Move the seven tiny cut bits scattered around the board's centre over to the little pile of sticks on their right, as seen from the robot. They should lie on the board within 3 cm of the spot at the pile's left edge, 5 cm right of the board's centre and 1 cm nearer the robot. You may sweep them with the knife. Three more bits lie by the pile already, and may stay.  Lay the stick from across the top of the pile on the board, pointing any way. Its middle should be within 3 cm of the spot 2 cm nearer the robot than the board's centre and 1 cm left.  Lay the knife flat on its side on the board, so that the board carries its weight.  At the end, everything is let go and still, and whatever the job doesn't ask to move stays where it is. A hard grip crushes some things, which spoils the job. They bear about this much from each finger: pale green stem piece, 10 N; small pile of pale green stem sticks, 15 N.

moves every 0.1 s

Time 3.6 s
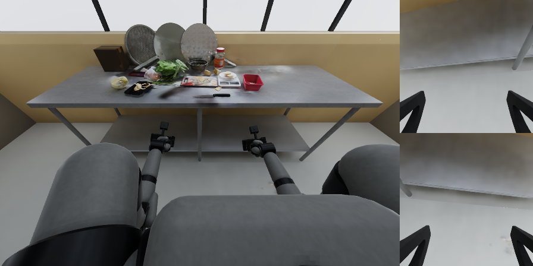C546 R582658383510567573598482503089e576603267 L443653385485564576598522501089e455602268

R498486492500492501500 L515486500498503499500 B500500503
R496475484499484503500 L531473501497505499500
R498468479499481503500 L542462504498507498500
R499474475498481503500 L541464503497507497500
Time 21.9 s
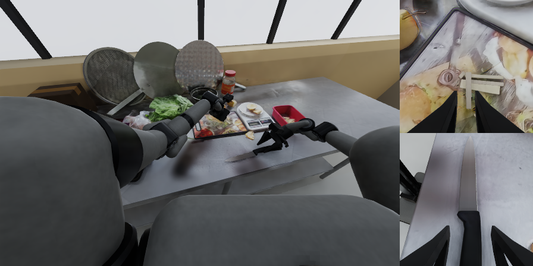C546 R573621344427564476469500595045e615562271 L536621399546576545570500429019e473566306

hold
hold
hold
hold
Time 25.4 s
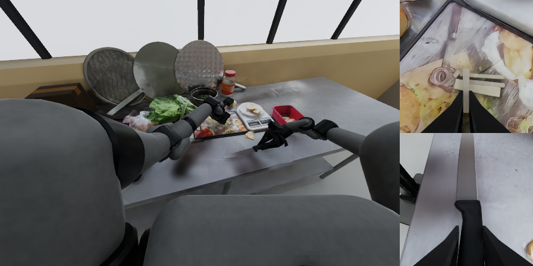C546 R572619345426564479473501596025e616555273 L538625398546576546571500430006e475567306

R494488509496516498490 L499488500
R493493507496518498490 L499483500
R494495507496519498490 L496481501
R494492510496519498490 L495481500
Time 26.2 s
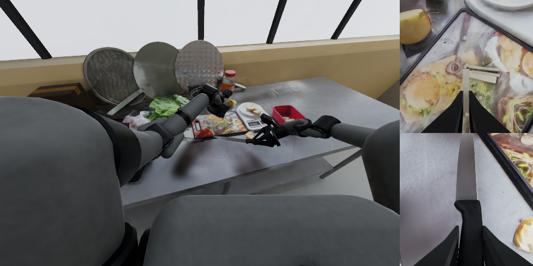C546 R564617351426567509525515596025e620543268 L531613397541579546575500433006e469566306

R491494510496518498490 L472490496497494502500
R491494509496518498490 L472492495497494503500
R492494509497517499490 L475494494496495503500
R494495506497514499490 L479495495497496502500
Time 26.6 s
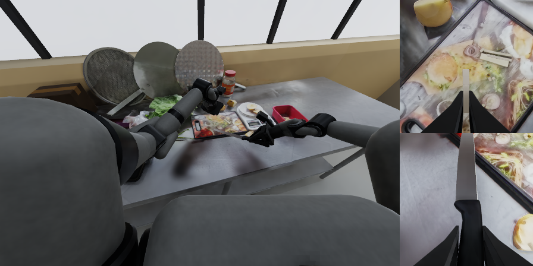C546 R561616354431569522548520586025e620541268 L522609395535582546579500439006e465567305

R497497505497512499490 L482495496498496502500
R498497504499507499490 L489497497
R498499503500503499490 L492499497
R498502503 L491498497498499500500
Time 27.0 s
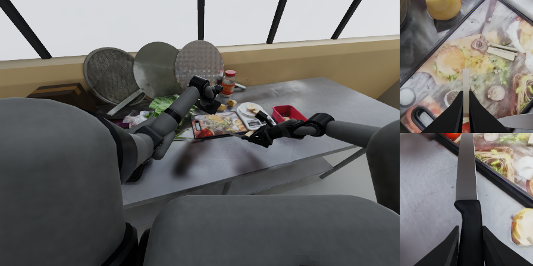C546 R561617354435571527555520581025e620541268 L518607394533583546581500441006e463567305

R498503503500502500490 L490498497498498501500
R498504503 L491497498
R499505502499503500490 L493497497499498501500
R499506502 L490498498498498501500
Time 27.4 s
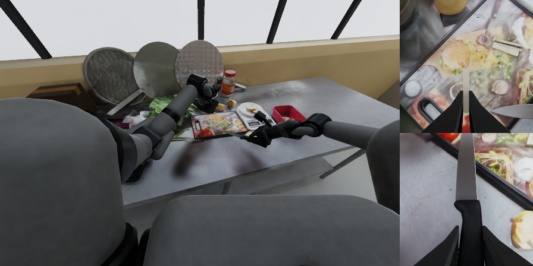C546 R560618355435571528557520580025e619542269 L515606393530584545583501444006e462567304

R499505501 L493499498e494494501
R500503501 L497499498
R501502501 L496499501
L498500501
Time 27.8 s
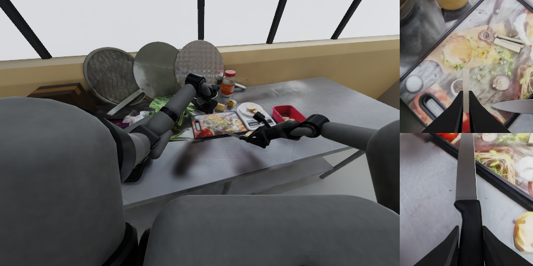C546 R559618355435570528557521580025e619543269 L514606392530585544583500444006e461566304

R502501501
R502501501
R502501501
hold
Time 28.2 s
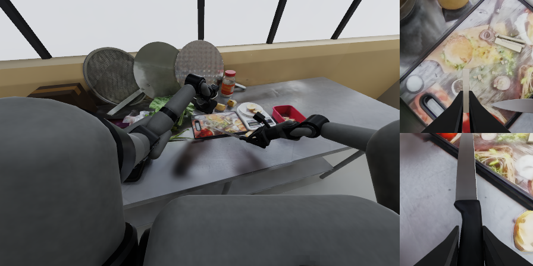C546 R559619355435571528557521579025e619544269 L513606392530585544583500444006e460566304

hold
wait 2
Re503512494
Re504526489
R497501495e503534486
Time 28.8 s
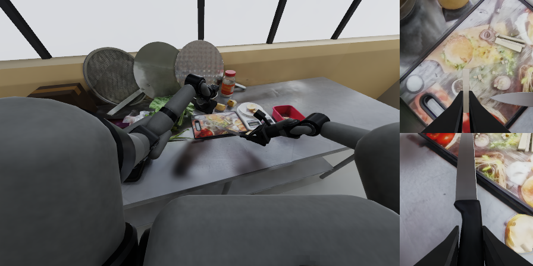C546 R560617358436570531559520579025e620550268 L513607392530585544583500444006e460566304

R497507491e500537485
R498506492e497539485
R494503491e494542484
R499504492e491544483
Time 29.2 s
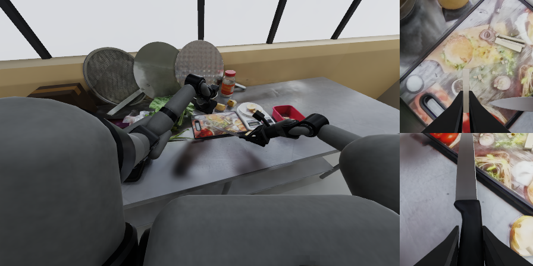C546 R559618357435570529557521580025e619561264 L513607392530585544583500444006e460566304

R503505493e488545483
R504502496e484545483
R505499499e482543485
R507499499500503499490
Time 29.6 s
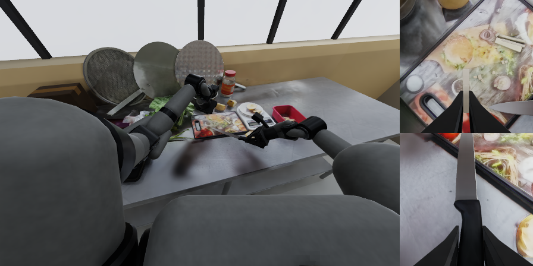C546 R558619356434570528556521580025e615573261 L513607392530585544583500444006e460566304

R506499499500503500490
R507499500
R506499501
R503499501
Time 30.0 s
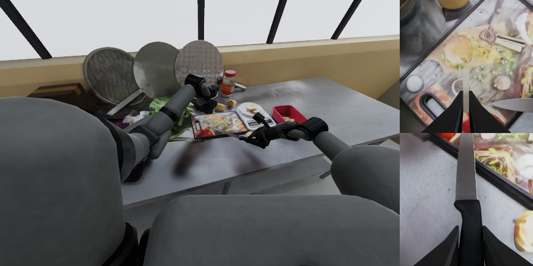C546 R559619356435571528558521579025e614576259 L513607392530585544583500444006e460566304

R501499500
R502499500
hold
hold
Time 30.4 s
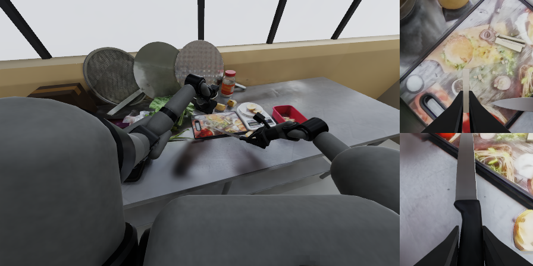C546 R559619356435571529558521579025e613577259 L513607392530585544583500444006e460566304

hold
hold
R500502500500501499490
R499505500
R499505500
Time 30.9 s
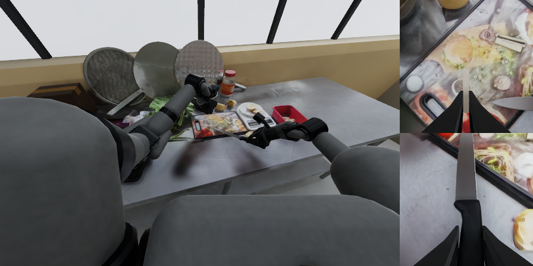C546 R559620356436571529558521578025e613578259 L513607392530585544583500444006e460566304

R500507501500502499490
R500509501
R499508500
R501506500
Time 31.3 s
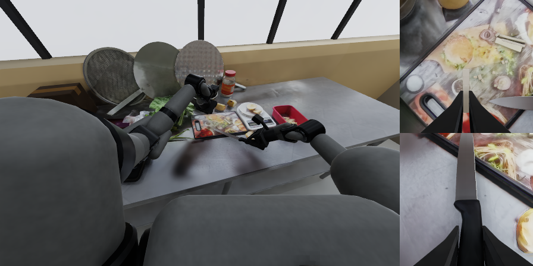C546 R559622355436571529559521578025e612579259 L513607392530585544583500444006e460566304

R502503501
R501502501
R500502501
R501502501
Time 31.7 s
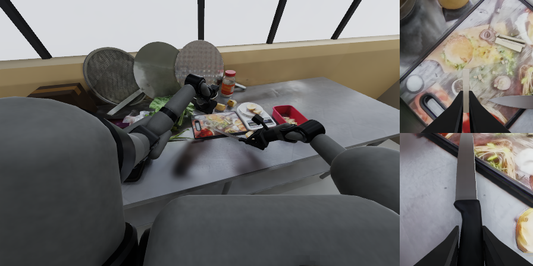C546 R559622356436571530559521578025e612579259 L513607392530585544583500444006e460566304

hold
hold
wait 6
B504498500
B508495500
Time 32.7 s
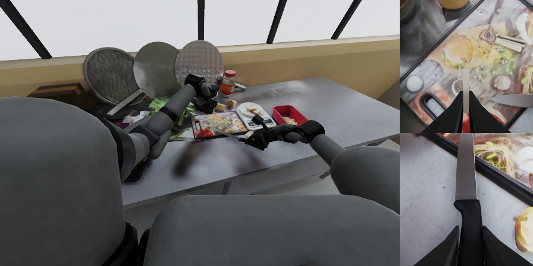C546 R559623356437571530560521577025e612579259 L513607392530585544583500444006e461566305

B512492500
B514490500
B515489500
B515489500
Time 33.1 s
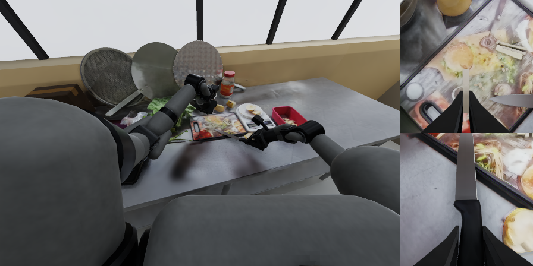C546 R559623356437571530560521577025e612579259 L513607392530585544583500444006e460566304

B515489500
B515489500
B516489500
B512492501
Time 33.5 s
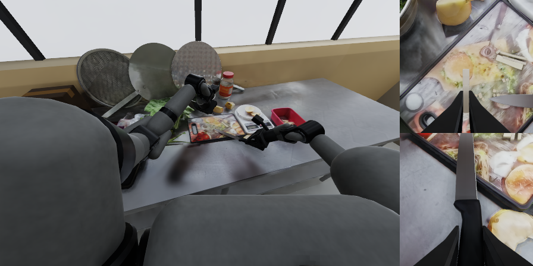C546 R559623356437571530560521577025e612579258 L513607392530585544583500444006e460566304

B508495500
hold
hold
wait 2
R498495498
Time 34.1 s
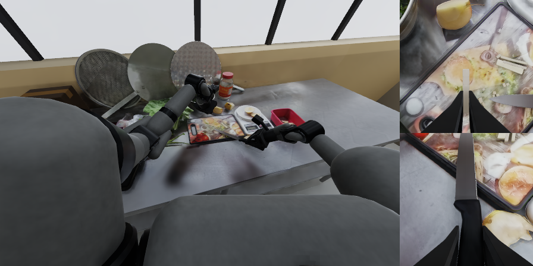C546 R559623356437571530560521577025e612579258 L513607392530585544583500444006e460566304

R496491495
R489485495501503500490
R484482495501506500490
R473488495500511501490
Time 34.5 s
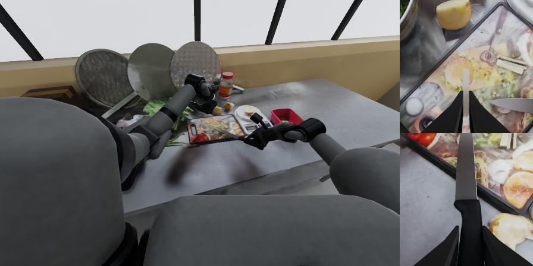C546 R556618354441573535566518573025e610582258 L513607392530585544583500444006e460566304

R464495495500516501490
R458499494500517502490
R455499493501516504490e456538497
R459497496502517503490e452534497
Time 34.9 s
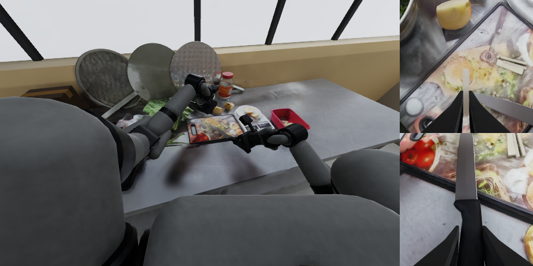C546 R542619352452573550582517555025e594597257 L513607392530585544583500444006e460566304

R459497494501517502490
R460497494500516503490
R467496497501514503490
R476496499501511502490
